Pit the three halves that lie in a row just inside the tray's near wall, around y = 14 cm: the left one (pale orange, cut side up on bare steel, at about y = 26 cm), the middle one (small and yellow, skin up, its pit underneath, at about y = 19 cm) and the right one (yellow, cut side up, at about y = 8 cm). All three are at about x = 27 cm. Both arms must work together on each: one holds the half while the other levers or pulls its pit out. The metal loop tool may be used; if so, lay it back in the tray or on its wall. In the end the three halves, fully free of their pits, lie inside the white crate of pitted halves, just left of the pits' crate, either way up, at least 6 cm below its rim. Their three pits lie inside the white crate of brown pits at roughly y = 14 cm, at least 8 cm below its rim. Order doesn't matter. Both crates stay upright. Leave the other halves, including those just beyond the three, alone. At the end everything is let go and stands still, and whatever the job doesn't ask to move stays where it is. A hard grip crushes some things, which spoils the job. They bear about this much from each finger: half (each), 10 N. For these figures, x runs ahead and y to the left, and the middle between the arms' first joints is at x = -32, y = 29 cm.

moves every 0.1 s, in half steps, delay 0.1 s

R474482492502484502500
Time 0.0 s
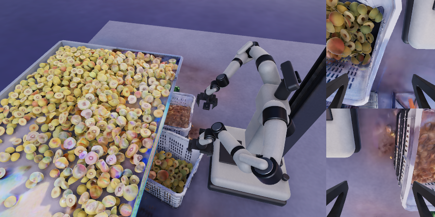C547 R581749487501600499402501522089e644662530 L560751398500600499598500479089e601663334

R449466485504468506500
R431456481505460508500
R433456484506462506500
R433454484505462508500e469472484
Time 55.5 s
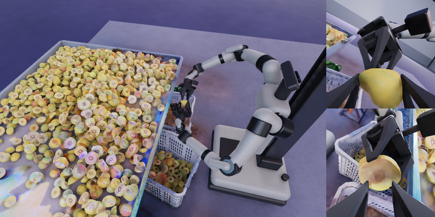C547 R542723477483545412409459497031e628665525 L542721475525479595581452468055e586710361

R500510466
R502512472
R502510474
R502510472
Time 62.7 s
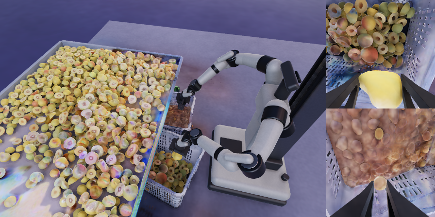C547 R540776516481597513405479522017e614669515 L531758401494600505591508459056e591668342

R488538495 L484554475481504517500
R490534495 L492552475483502513500
R493534491 L497560482492500503500
R486534495 L485564485
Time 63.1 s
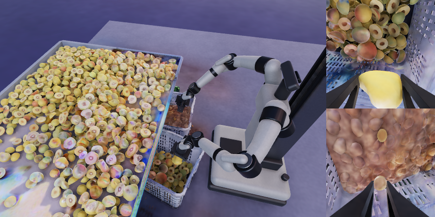C547 R539783517482598513405480522017e612674514 L531768399487599496589510455056e589673344

R486534497 L483568485
R492536493 L493574491
R491536491 L488574497
R488534493 L486574497
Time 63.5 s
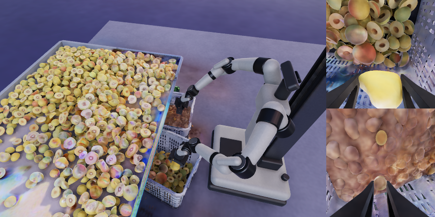C547 R538790518482597513405479522017e610679512 L528781396486599494589510455056e587681347

R491524491 L492552497
R491524491 L494554498
R486526495 L486564495
R488530495 L482570495
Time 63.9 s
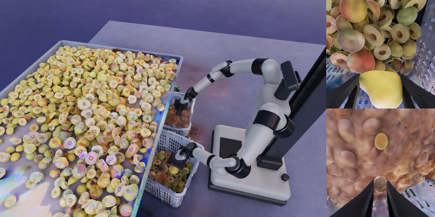C547 R536795518482597513405479522017e608684510 L525793396485599495589511455056e586689351

R495526492 L498556498
R493522489 L498546500
R491518491 L490540497
R491516491 L488536495
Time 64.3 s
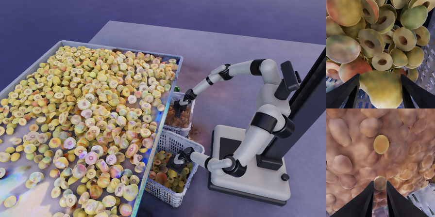C547 R536800519482597513405479522017e607688507 L524804395486599495589510455056e585697355

R493514489 L494530496
R493510491 L498528498
R493508491 L496522498
R492506493 L494516498
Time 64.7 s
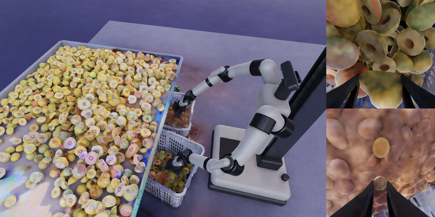C547 R535802519482597513405479522017e606691506 L523809395486599495589511455056e585701358

R493506491 L496514498
R493506491 L496514496
R493506491 L496514494
R495506492 L496512494
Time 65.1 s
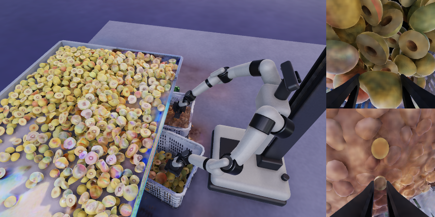C547 R535803519481597513405479522017e606692505 L523811395485599495589511455056e585703359

R495504492 L496512496
R495502490 L498508496
R495500492 L498504498
R495500492 L498502496
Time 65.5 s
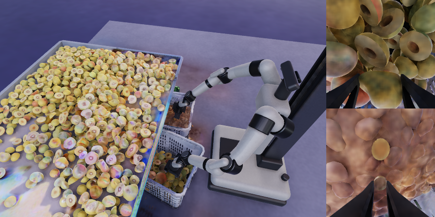C547 R535804519481597513405479522017e605692504 L522813395485599495589511455056e585704360

R495500492 L498502496
R495500492 L498502496
R496500496 L498502496
L498502496
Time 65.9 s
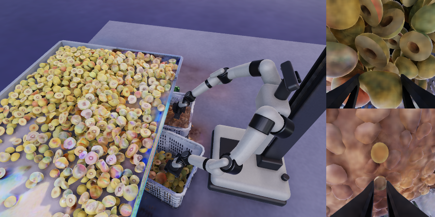C547 R534804518481597513405479521017e605692504 L522813395485599495589511455056e585704360

L498500496
hold
hold
hold
R500498502500500500519 L500498498500500500514
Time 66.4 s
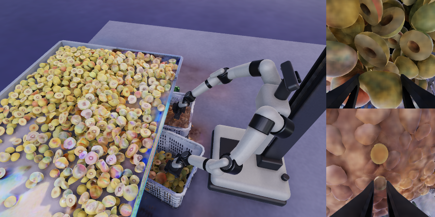C547 R534804518481597513405478521017e605692504 L522813395485599495589511455056e585704360

R500498500500500500519 L500498498500500500513
R508464495500500500512 L508450503500500500508
R517428491 L516404505
R516404497 L512376499
